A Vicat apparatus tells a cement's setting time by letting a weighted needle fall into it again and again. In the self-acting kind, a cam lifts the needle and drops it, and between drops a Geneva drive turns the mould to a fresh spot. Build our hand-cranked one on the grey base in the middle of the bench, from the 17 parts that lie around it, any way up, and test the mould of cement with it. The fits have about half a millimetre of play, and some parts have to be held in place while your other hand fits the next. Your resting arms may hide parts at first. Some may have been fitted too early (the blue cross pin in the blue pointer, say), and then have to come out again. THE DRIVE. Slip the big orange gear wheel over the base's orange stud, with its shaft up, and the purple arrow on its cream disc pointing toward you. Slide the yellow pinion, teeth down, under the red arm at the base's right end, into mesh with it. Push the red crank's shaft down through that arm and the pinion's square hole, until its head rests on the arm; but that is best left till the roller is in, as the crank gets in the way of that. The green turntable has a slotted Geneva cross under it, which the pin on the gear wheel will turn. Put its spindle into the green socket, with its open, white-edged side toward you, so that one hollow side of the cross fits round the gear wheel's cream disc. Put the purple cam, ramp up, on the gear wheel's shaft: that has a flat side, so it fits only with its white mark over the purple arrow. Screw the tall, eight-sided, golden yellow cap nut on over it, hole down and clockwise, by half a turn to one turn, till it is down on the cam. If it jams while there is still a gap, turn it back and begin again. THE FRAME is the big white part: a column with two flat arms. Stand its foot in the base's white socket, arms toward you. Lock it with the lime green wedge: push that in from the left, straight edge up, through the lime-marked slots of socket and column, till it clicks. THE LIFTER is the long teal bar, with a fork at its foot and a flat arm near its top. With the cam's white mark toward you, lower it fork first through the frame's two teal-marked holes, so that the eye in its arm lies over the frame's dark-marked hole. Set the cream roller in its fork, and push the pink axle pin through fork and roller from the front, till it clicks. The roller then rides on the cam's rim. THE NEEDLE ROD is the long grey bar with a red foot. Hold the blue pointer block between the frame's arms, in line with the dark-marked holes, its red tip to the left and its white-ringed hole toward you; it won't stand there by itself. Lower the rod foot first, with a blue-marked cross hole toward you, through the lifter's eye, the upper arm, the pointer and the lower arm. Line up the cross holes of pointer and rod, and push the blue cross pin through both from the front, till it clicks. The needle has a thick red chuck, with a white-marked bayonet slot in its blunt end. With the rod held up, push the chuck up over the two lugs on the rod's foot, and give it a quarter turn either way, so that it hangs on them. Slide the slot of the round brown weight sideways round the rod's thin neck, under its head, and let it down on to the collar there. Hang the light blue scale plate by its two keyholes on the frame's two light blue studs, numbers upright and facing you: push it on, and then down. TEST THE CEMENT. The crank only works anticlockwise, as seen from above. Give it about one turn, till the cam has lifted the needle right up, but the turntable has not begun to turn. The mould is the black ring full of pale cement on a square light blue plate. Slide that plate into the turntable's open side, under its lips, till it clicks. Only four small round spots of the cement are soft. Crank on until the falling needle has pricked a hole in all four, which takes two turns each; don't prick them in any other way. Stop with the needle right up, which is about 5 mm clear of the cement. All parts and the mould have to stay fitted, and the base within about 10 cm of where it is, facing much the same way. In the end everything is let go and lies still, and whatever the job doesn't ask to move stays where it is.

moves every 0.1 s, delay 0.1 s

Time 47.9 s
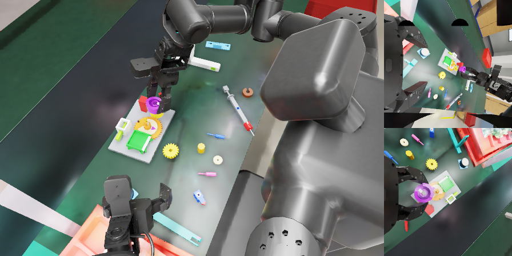C558 R466691391469594485453498588064e555628427 L467674317492572569599500512108e500603195

R486502490499508499490
R485502493500509500490
R486502490499507500490
R490503491499506500490
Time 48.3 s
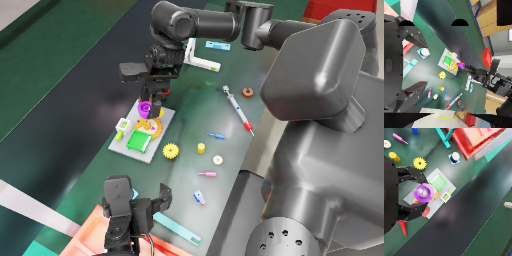C558 R461691389468594488462499592064e548630422 L467674317492572569599500512108e500603195

R495506494500504499490e496494500
R499509495e500489506
R500510504
R500509503
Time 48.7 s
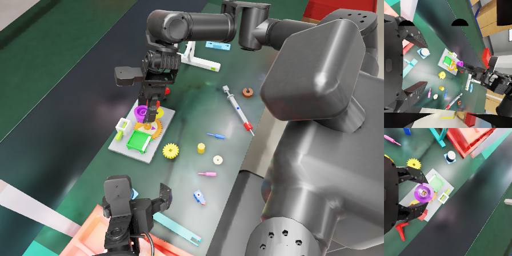C558 R458694386468594488466500594064e546628421 L467674317492572569599500512108e500603195

R500509501
R500508501500501500490e502490507
R501506500e502490507
R502502505
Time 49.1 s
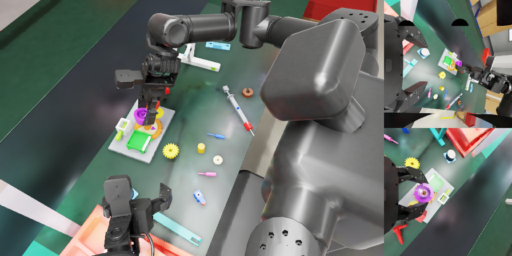C558 R458696386468594488467500594064e547627422 L467674317492572569599500512108e500603195

hold
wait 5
R500506500
R500511500499500500490
R501514500
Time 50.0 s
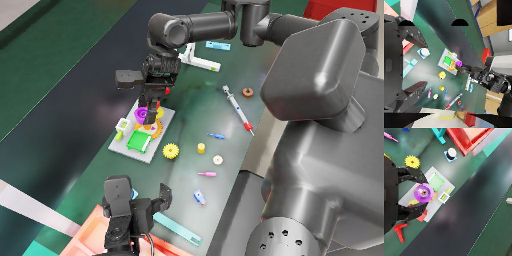C558 R458698386467594488467500594064e547626423 L467674317492572569599500512108e500603195

R501513501e501494504
R501509500e500491504
R501507502
R500507501
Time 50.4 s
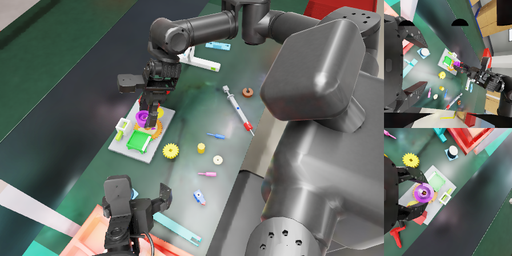C558 R458701386468594488467501594064e548625423 L467674317492572569599500512108e500603195

R500505500
R501505500
R500505500
R500507500e499495501
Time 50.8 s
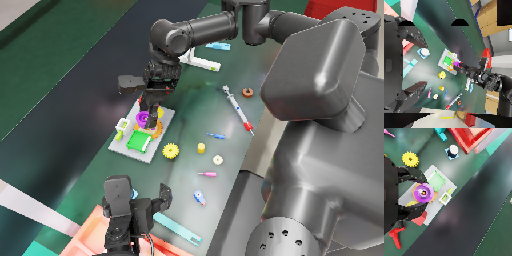C558 R458703386467594488467501594064e548625423 L467674317492572569599500512108e500603195

R500507500e499495502
R501503501
hold
hold
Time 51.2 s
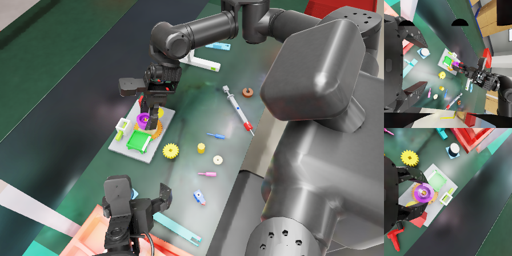C558 R458705387468594488467500594064e548624424 L467674317492572569599500512108e500603195

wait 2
R500503500
R500506500
R500508500
R500508500
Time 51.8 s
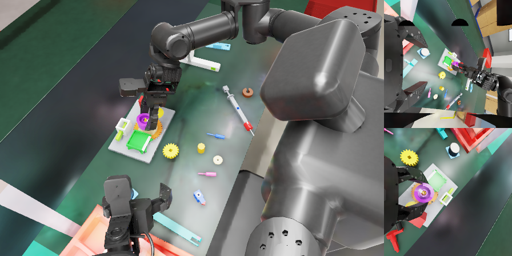C558 R458706386467594488467501594064e548625424 L467674317492572569599500512108e500603195

R500508500
R500506500
R500503500
hold
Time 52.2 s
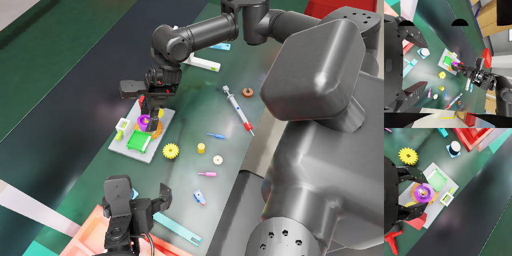C558 R458708386468594488467501594064e548625424 L467674317492572569599500512108e500603195

hold
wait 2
R500501500500500500516
R500501500500500500516
R500501500500500500514
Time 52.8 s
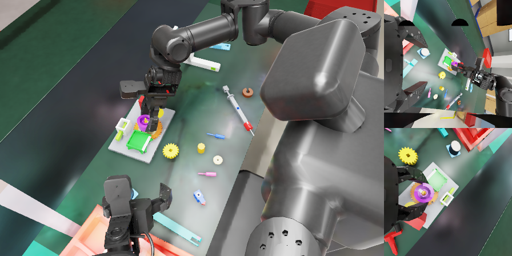C558 R458709387468594488467500594072e548626423 L467674317492572569599500512108e500603195

R500500499500499500507
hold
hold
hold
